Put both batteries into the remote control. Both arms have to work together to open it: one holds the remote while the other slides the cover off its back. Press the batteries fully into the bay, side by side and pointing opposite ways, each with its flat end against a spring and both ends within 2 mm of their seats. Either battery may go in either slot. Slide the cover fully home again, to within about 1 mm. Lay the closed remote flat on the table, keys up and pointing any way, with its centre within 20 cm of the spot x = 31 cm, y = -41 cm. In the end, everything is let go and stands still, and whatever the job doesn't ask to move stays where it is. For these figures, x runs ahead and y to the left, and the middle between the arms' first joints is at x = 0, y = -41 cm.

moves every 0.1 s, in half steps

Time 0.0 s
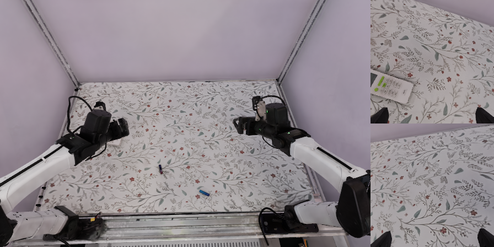C556 R563678373464562570593528523092 L433673364505566575596477513092

L498504500498498498488
L496508498494496496488
L488522495482488491492
L482534495473478485500
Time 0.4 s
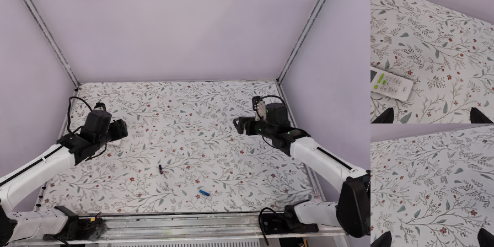C556 R563678373464562570593528523092 L433675363505569573596476516080

L468552499455460476500
L460554502445444467500
L454554504438428461500
L452560498434418459500
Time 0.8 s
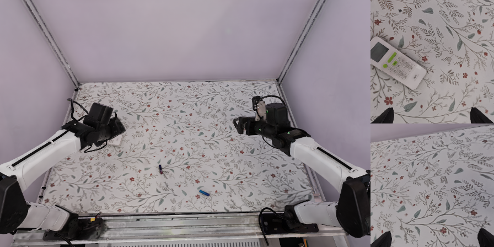C556 R563678373464562570593528523092 L426685365498585553585473546080

L452562494432412463500
L454562492432408465500
L456558496435408471500
L456554498439410475500
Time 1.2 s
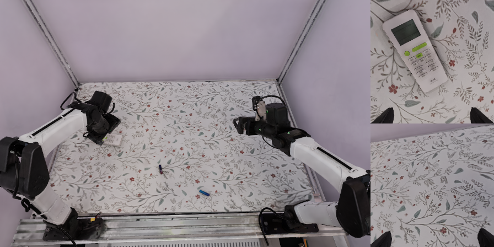C556 R563678373464562570593528523092 L419696367496597522553483583080

L460550504449420482500
L463546510457428484500
L473544517472448489500
L481542523484464491500
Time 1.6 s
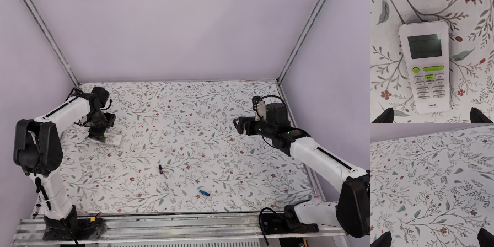C556 R563678373464562570593528523092 L414704371499600505525496597080

L489540516492480496500
L495536514498490498500
L495530512
L496528506
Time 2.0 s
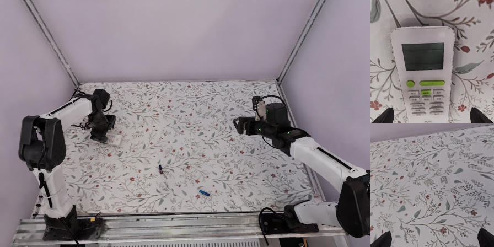C556 R563678373464562570593528523092 L413710373500600502519499598080

L494532496496496500500
L493534488492496502500
L493530488492496502500
L493526484492496502500
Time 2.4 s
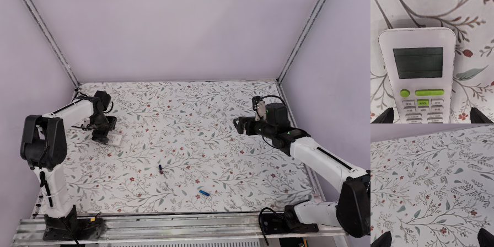C556 R563678373464562570593528523092 L413713373500600502519498598080

L493518484492496502500
L493516486492496502500
L493512486492496502500
L493512488492496502500
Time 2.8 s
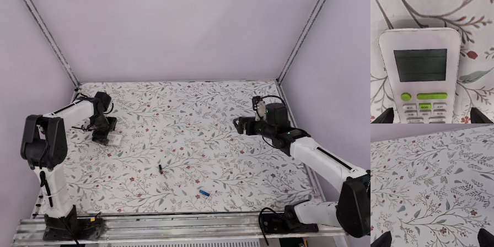C556 R563678373464562570593528523092 L413714373500600502519498598080

L493510488494496502500
L493510488494496502500
L492508490494496502500
L494506492
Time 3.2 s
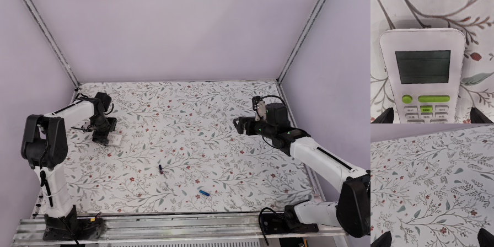C556 R563678373464562570593528523092 L413715373500600501518500598080

L494504494
L496500496
L496498496
L498498496
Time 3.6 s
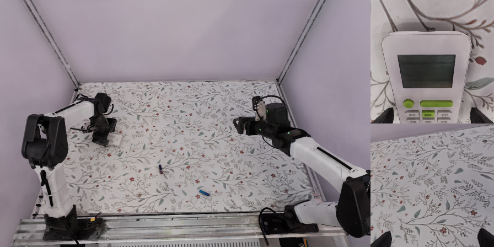C556 R563678373464562570593528523092 L412716372500600500517500599080

L498498496
hold
hold
hold
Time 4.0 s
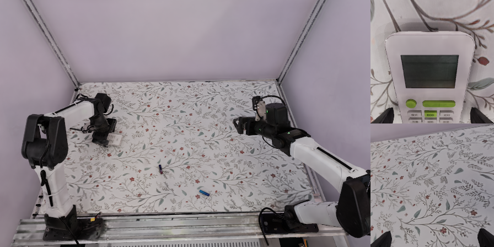C556 R563678373464562570593528523092 L412716372500600499517501599080

hold
hold
L500498502502502500460
L500498502502502500460
L500498502502500500460
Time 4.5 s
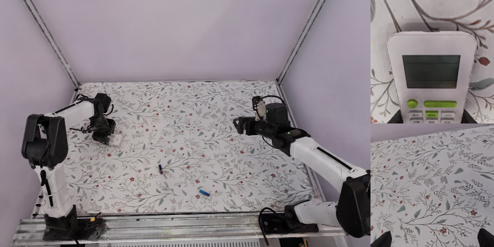C556 R563678373464562570593528523092 L412716372500600499517501599054

L500498502502500500460
L500498502502500500460
L500498502502500500460
L500494498500500500490
R500498500500500502500 L498492494498500500490
R496496500502500508500 L498478492
R492494500501498514500 L499462488496502500490
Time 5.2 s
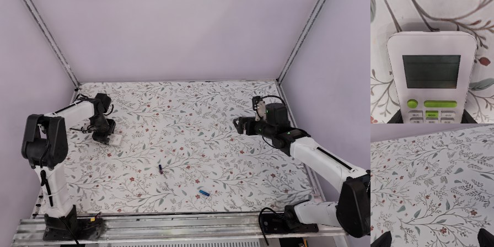C556 R563679373463562570593529523092 L412716371499600498517502599055

R482490499503496526500 L500444494500508502490
R474480499504494536500 L504426504506514502490
R464470498506490550500 L523416529524538505490
R458460496507486562500 L542414550542562510490
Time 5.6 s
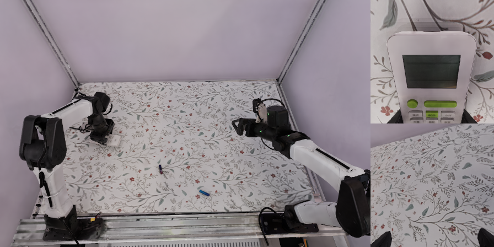C556 R561680372457559568589539523092 L411712369498600496520505598055

R452452490507480572500 L566418553553592516490
R449448486506476578500 L592428548559614523490
R447446480502470580500 L606436537561626531490
R447450476498466580500 L612436535564632535490
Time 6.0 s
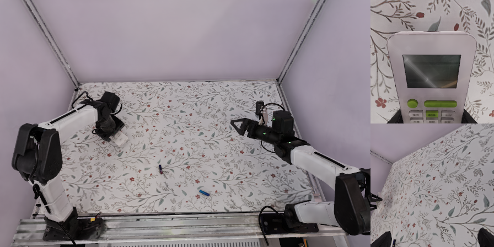C556 R556678370437543564571565526092 L422704371494598518561490578055

R451460472492460576500 L616432537568630539490
R454466466491456572500 L620426540574628541490
R456470460487452565500 L626420540578624546490
R456472456485448561500 L630416538582622548490
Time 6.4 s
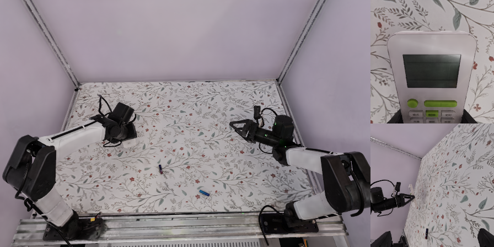C556 R550679366415522549538589525092 L440700369499588547598493516055

R458476454482444553500 L634410536586616552490
R462480452478442547500 L638406536592612552490
R462488450476442539500 L641398533598606555490
R462488454475442531500 L645392529602600555490
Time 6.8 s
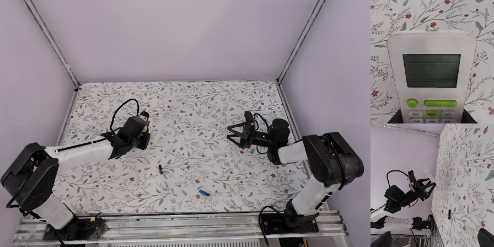C556 R545682360404508526512598513092 L457696368512572569590522462055

R464488466479446523500 L647384523607592557490
R467484476483448517500 L649378519611586557490
R467486482487456511500 L648384511615576559490
R469492487488464507500 L646398505617566563490
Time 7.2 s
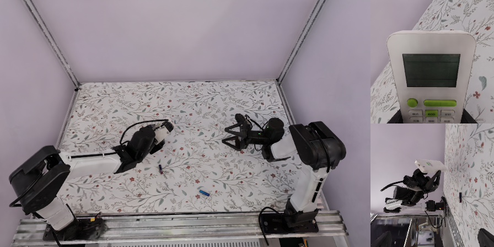C556 R541683358400502506502600501092 L477688367531545584554565446055

R466492494494476504500 L640412496617554565490
R464492502498486504500 L641414488617548563490
R464492504502492502500 L633420486610538555490
R464492504504496502500 L627420488602530545490
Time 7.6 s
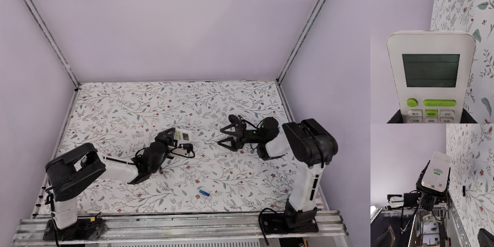C556 R536684356400500498501600497092 L494691364543523587509595471054

R470490507506498502500 L612420493583520526490
R474490509506500502500 L596420496566516511490
R481490511508500502500 L568428495544510498490
R485490511506500500500 L550436496529506489490
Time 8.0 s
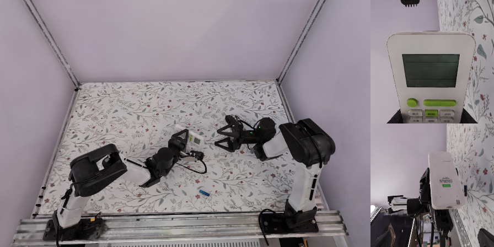C556 R533684355400500497500600497092 L505691364549510587491599494055

R489490512506500500500 L536442498519504485490
R491490512506500500500 L532446497515504483490
R492490510508500502500 L530448495515504483490
R492488510508498502500 L530450495513506483490
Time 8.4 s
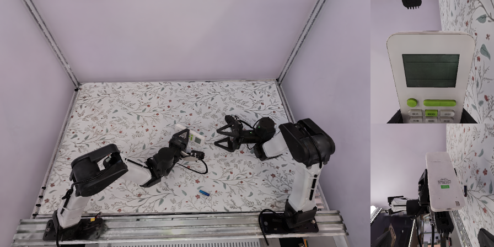C556 R533683356400500497500600497092 L505690364549509587490599496055

R492490510508498502500 L530450495513506481490
R496496506 L530450495513506481490
L526452495513504483490
R500504498 L518462495509504486490
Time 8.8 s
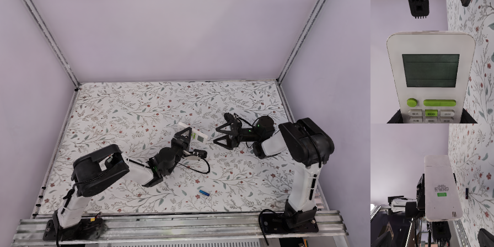C556 R532682357400500496500600500092 L508687364550504587494600499055

L508476496506502490490
L502490500
hold
hold
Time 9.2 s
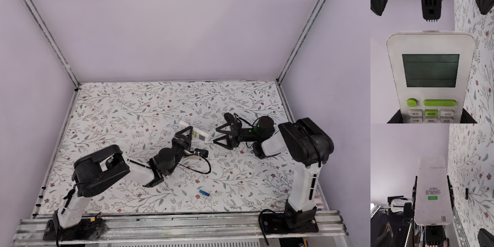C556 R532682357400500496499600501092 L509683364551499586499600502055

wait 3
R498502500
R494502502498502500500
R480502501
R466500502500504500500
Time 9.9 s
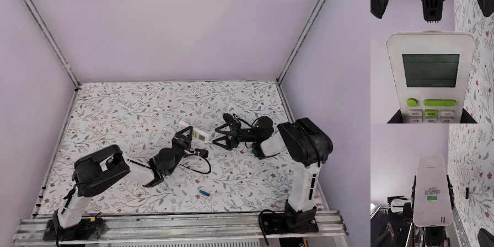C556 R531683357400500496500600500092 L509683364551499586499600502055

R452498506
R444498509500506500500
R449498514500506500500
R457500512500506498500
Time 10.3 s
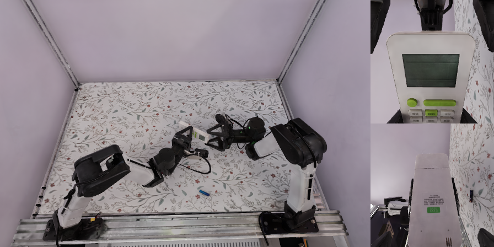C556 R523682355400499494499600500092 L509683364551499586499600502055

R475500511
R485500511500504498500
R493498512
R497496512
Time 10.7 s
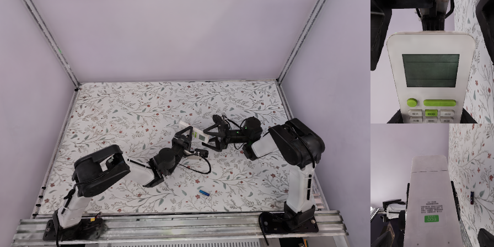C556 R520683355400500495500600498092 L509684364551499586499600502055

R498496510
R498496508
R498496508
R500496504
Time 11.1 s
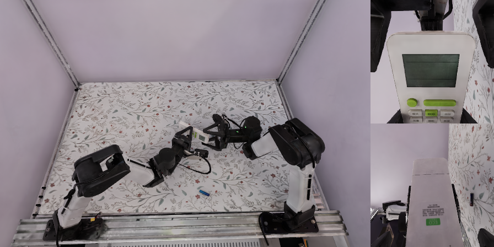C556 R519683356400500496500600499092 L509684364551499586498600502055

R500496502
hold
R500496500
R500496500
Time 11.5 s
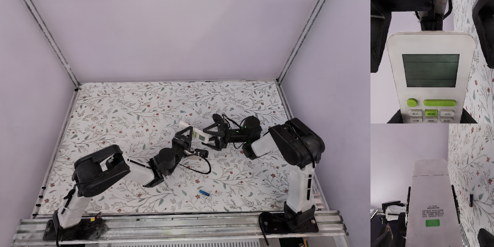C556 R519683356400501496501600499092 L509684364551499586498600502055

R500496500
R500496500
R500496500
R500496500
R500496500
hold
R500496500502500502460
R500496500502500502460
R500496500502500502460
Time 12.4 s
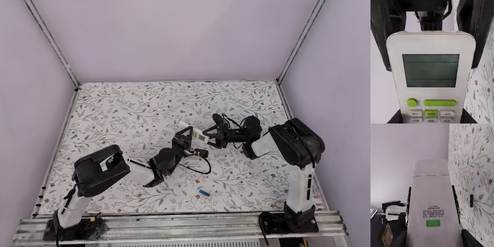C556 R519683356400500496500600500055 L509684364551499586498600502055

R500498498502500502460
R500498498502500502460
R500498500500500502460
hold
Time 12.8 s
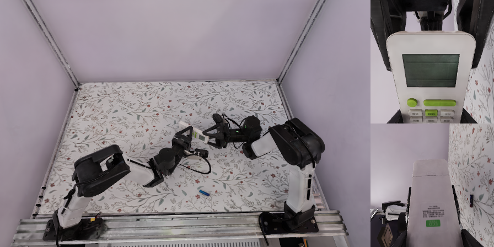C556 R519683356400500496500600500054 L509684364551499586498600502055

hold
hold
hold
hold
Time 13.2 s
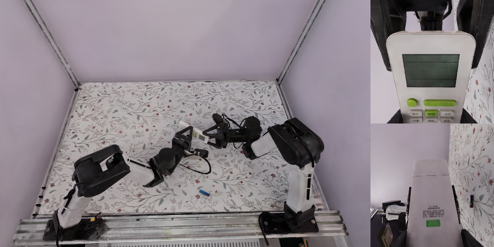C556 R519683356400500496500600500054 L509684364551499586498600503055

hold
hold
L500500500498500500526
L500500500498500500526
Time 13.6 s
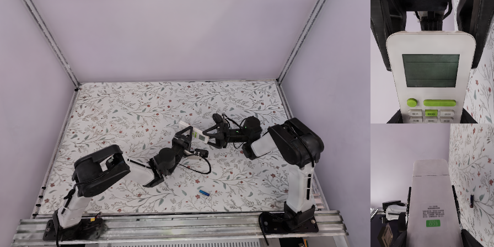C556 R519682356400499496499600500054 L509684364551499586498600502066

L500500500498500500524
R500504500
R500508500
R500508500
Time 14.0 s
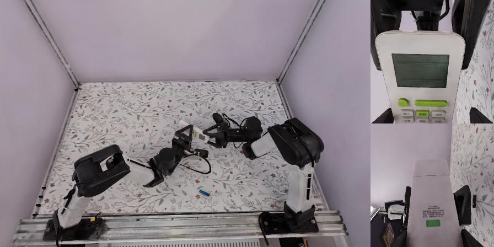C556 R519682356400498496498600500054 L509684364551500586498600501079

R500508500
R500508500 L498494496
R500506500 L496492494
L485490481502500498500
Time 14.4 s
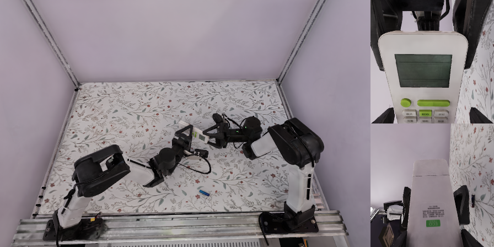C556 R519682356400499496499600499054 L509684364551500586498600501079

L476488467504498496500
R500504498504500498490 L461492442500498494500
R500506498508500496490 L452488422500498492500
R498516492522500491490 L450496408481504479500
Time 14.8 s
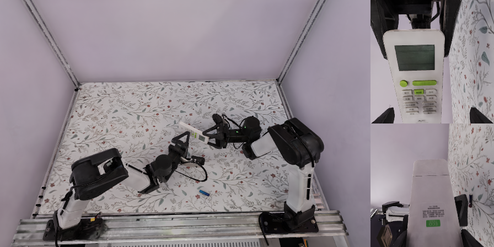C556 R519684356400501496501600501054 L505688356552504586495600499079

R497526486535500486490 L450506406464506466500
R493540468561492475490 L449528402430506451500
R494554452582484466490 L447552397404506446500
R497566432600466461490 L441570391385496443500
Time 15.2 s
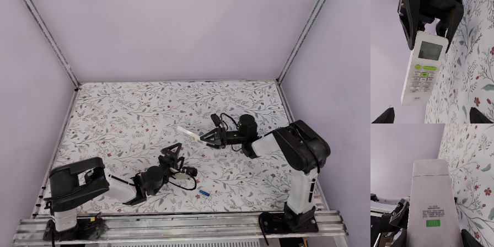C556 R517688353401512495511595528054 L499689341557516581516594470079

R504576418610450457490 L435580387372490444500
R506576412618432461490 L433584385368478448500
R504564408626414466490 L429588383366468454500
R502548406631396478490 L433580389374458460500
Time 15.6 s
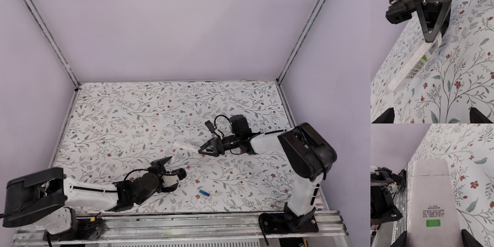C556 R516697346407533486516574566054 L493692326561541568543555428079

R501538402633378486490 L433576395379454468500
R499532402626366498490 L446564411399458475500
R496534404620354508490 L463544428419462480500
R492544412603356515490 L490530459447474484500
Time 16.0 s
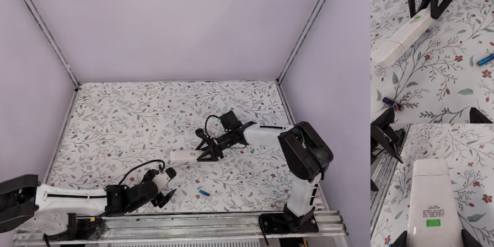C556 R514699341417548472488535593054 L487698314557561555562512423079

R492558418587358518490 L513516483467484486500
R491560430567378519490 L522514503484492491500
R491556444549398520490 L523522513494496498500
R496542458527430515490 L513528513
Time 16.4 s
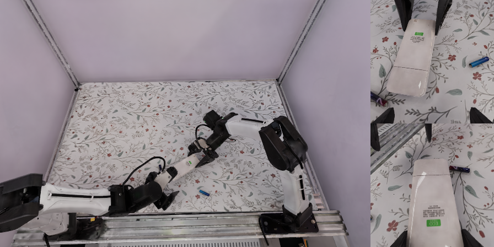C556 R509707337433557453443501582054 L490700313557564552566502425079

R503528468508462508490 L507522512500498502500
R515512473494486502490 L505508512
R511502482490496500490 L506502510
R509500484488498499490 L504500510
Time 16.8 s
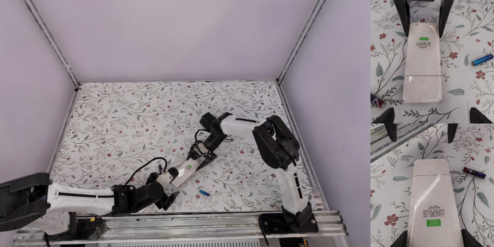C556 R509709335437558449434494575054 L490702313556565551566502425079

R507500486486500497490 L504500510
R507500486484502497490 L504502510
R507500486484502495490 L504502508
R505500488486504497490 L502500504
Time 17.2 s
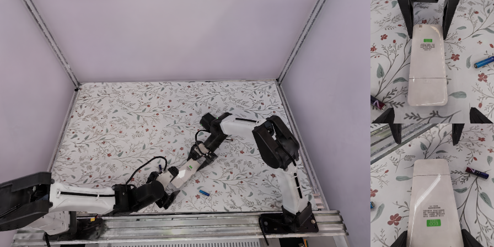C556 R510709334438558448433495574054 L491702314556564552567502426079

R502500492488504497490
R500498494490502502490
R498496494492502502490
R498496496494502502490
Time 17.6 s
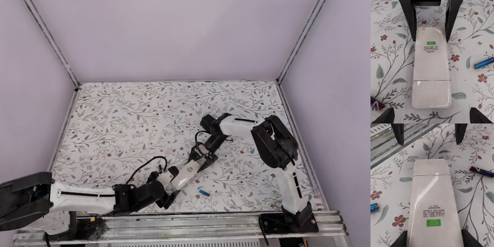C556 R511710333439557446433499574054 L491702314556564552567502426079

R496494500
R496494502
R498496502
R498496502
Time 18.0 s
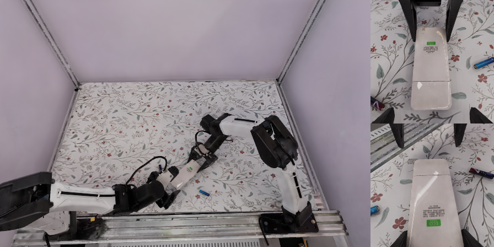C556 R510709333438556445433500575054 L491702314556564552567502426079

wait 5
R500500504 L502500502
R500502504 L504502502500500498500
R500506506 L510510506502500494500
R500512508 L516518509504500492500
R502518508502502502490 L519534515504502492500
